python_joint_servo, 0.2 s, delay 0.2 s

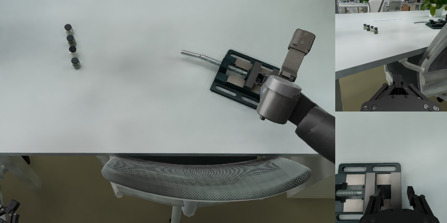R joints 67 45 -82 -91 122 10 -71, 568 -260 56, 57 -24 -79, -40 -92 -1, 42. L joints 53 20 -27 -99 -38 -30 -53, 254 337 36, 89 -45 -6, -46 -89 0, 0. Camera 146 -6 867, 38 1 -93, 3 -100 0
right.servo_j([1.172, 0.781, -1.431, -1.589, 2.131, 0.172, -1.244])
right.gripper.move(0.042)
left.servo_j([0.933, 0.353, -0.472, -1.729, -0.660, -0.523, -0.919])
left.gripper.move(0.000)

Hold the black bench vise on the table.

right.servo_j([1.208, 0.776, -1.513, -1.572, 2.150, 0.132, -1.206])
right.gripper.move(0.041)
